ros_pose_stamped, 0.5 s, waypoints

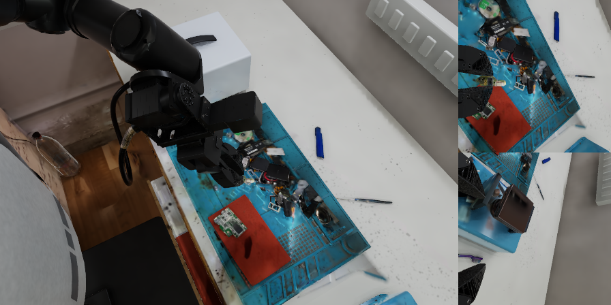R 372 -434 190, 73 35 -59, 40 -91 -4, 92. L 363 43 130, 42 -26 -87, -54 -84 -1, 14. Camera 219 -189 710, 23 43 -87, 89 -46 0
right_pose: {position: {x: 0.3719, y: -0.4337, z: 0.1900}, orientation: {x: -0.874, y: -0.175, z: -0.440, w: 0.111}}
right_gripper: {position: 0.0924}
left_pose: {position: {x: 0.3629, y: 0.0427, z: 0.1296}, orientation: {x: 0.929, y: -0.272, z: 0.243, w: 0.066}}
left_gripper: {position: 0.0137}

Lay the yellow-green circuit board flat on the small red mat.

left_pose: {position: {x: 0.3510, y: -0.0557, z: 0.0373}, orientation: {x: 0.924, y: -0.291, z: 0.237, w: 0.074}}
left_gripper: {position: 0.0064}
